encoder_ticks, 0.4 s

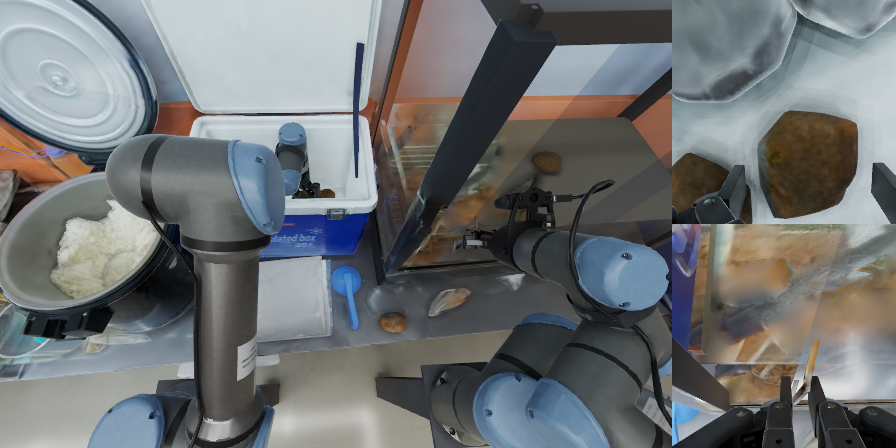R joints -52 -32 -151 -58 70 30, 327 -331 393, 57 2 -82, 3 -100 0, 13. L joints -98 -140 -90 -41 90 -164, 655 73 67, 0 0 -100, 43 90 0, 81. Camera 71 -1 942, 47 -5 -88, -5 -100 3
1462,1680,336,1392,2846,2393,13,929,460,1029,1582,3072,182,81

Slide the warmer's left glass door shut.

1577,1710,343,1313,2792,2503,13,929,460,1029,1582,3072,182,81
